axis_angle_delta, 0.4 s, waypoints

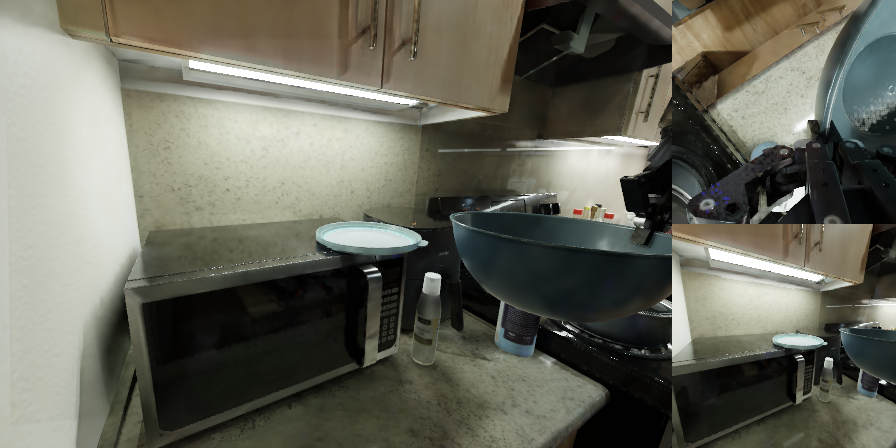R 332 -130 345, 8 23 -97, 48 85 24, 6. Camera 180 481 440, 87 -43 -22, -44 -90 3

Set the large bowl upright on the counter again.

position: 0.1 7.5 -15.0; rotation: 0.04 -0.18 0.98 15.2; gripper: 0.0
